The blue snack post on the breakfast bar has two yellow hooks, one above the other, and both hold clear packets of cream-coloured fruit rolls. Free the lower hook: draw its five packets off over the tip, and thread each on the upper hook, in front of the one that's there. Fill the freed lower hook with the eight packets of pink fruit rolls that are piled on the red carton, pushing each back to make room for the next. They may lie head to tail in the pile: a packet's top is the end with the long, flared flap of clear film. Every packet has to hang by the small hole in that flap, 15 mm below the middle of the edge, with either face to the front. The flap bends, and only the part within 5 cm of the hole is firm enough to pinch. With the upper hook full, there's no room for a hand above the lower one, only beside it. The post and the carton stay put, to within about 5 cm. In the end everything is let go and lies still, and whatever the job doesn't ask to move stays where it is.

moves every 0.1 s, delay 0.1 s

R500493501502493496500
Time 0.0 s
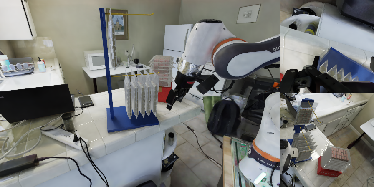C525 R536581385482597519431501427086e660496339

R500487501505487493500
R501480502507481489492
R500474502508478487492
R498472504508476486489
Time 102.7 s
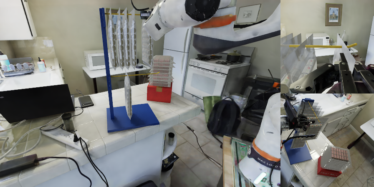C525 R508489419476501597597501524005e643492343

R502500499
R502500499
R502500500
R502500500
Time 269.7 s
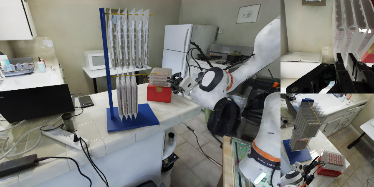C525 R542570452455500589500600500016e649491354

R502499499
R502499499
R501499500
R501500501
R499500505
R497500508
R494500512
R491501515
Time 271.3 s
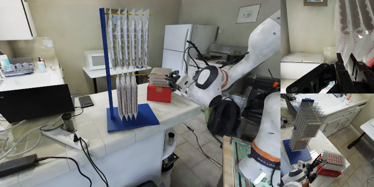C525 R539568458456499590499600501016e645491357

R492506512
R494506510
R495506508
R496506506
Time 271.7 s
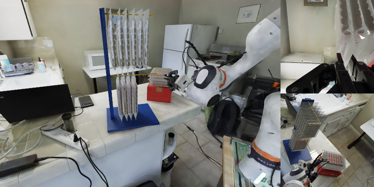C525 R538568459456498590499600501016e644491358

R496506506
R496506506
R497506505
R498505504
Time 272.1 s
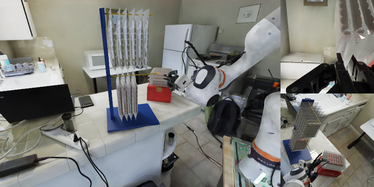C525 R538569460456499590499600501016e643491359

R498503503
hold
hold
R500499498
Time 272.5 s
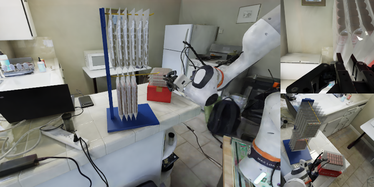C525 R537570462456500590500600500016e641490359

R500499497
R501499498
R501499498
R502499499
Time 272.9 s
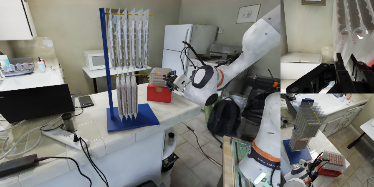C525 R537570461455500589500600500016e641490359

R502499499
R502499499
R502499499
R502499499500501500484
R502499499500501500483
R502499499500501500487
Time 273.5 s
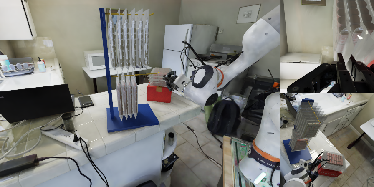C525 R537570461455500589500600500009e641490359

R502499499500501500495
R502499499500501500495
R502499499500501500495
R502499499
R502499499
hold
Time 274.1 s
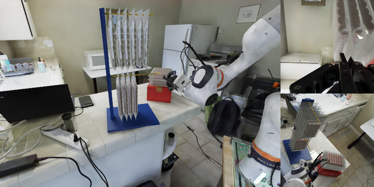C525 R537570461456500590500600499005e641490359

hold
R501484500496501501495
R500469501492502502495
R499447502486504504495
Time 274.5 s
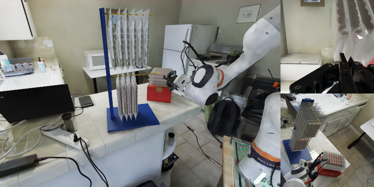C525 R537569461457504590499600495005e644491357

R497428505483506506495
R496418507482509507495
R495417509481510509495
R494424509482511509495
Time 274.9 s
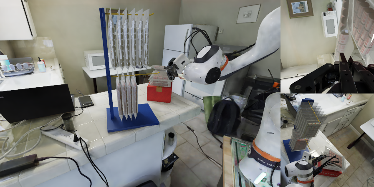C525 R538548461466519592489596476005e653492352

R491430509482511510495
R490436508483511510495
R488439506483511511495
R489443503485512511495
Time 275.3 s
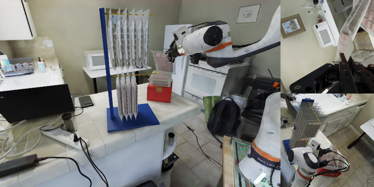C525 R538530461473532591474588461005e658493349

R490447499485514511495
R491453491486515511495
R491458486486515511495
R493467477486516512495
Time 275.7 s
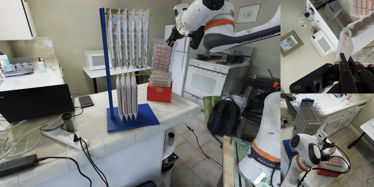C525 R538515459479544587455575452005e658493350

R495474471486517512495
R498484465487517512495
R500491461488517512495
R501496468491514510495
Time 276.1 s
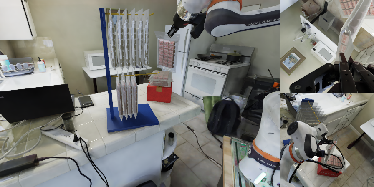C525 R538508448485554583439561449005e658493349

R506501468491513510495
R511505468490512510495
R514506469490512510495e508504492
R519511468490511510495e515506490
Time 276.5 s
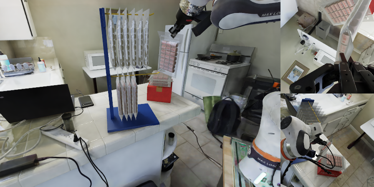C525 R541509435487562578426546451005e661495347

R523517469490511511495
R526521472491511511495
R526529476490511511495
R525535479490511512495
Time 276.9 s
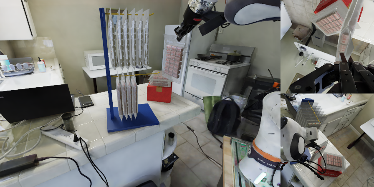C525 R545513426486568572418533453005e666497344

R521536483490510511495
R510540490491510510495
R498544496491510510495
R488547501492510510495
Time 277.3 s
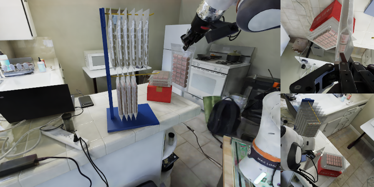C525 R552523420486573566411520459005e673500341

R480547508493510509495
R475545513494510508495
R470543517495510508495
R475531516496508506495
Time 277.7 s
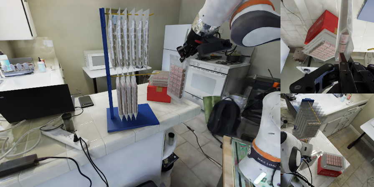C525 R548537419484576563406509466005e672500341

R472530517497507505495
R471528516499507504495
R470527515500506504495
R471525515501506503495
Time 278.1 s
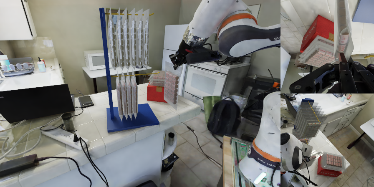C525 R542546421484578561404502471005e666497343

R477518514501504502495
R478511512502503501495
R479505510503503501495
R479501509503503501495
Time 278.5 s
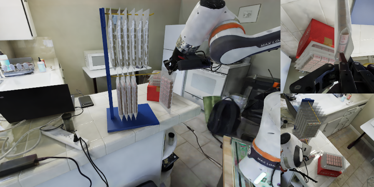C525 R537553422484578560403500474005e660495344

R479499508503502500495
R479498509503502500495
R479498510503502500495
R479498511503502500495
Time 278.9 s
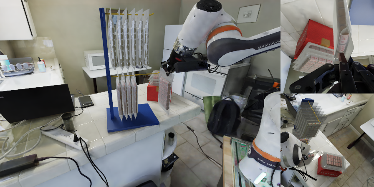C525 R534554422484578560403499475005e658494345

R479499511503502500495
R482498511503502500495
R485497511
R487496511
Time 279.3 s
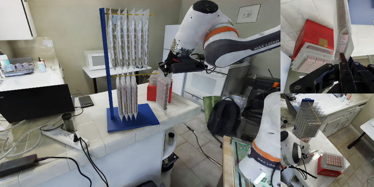C525 R531555421484578561403499475005e656493346

R488496511
R489496511
R490498509
R492499506
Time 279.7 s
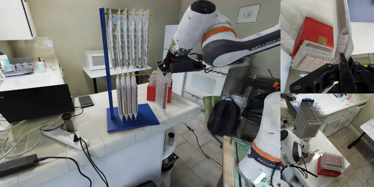C525 R530554423484577562403500476005e654493347

R495500503
hold
hold
R503499499
